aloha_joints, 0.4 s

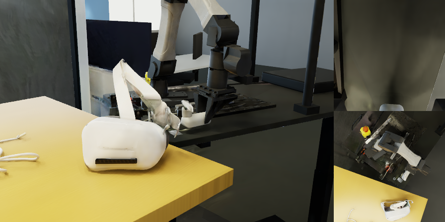R joints 25 105 64 -54 0 -91, 284 85 37, -8 -4 -100, 89 44 -9, 30. Camera 1223 -171 347, -95 15 -29, 16 99 0
[0.443, 1.841, 1.122, -0.942, 0.003, -1.587, 0.40]

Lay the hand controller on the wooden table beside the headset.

[0.248, 1.628, 1.144, -1.091, -0.002, -1.528, 0.00]
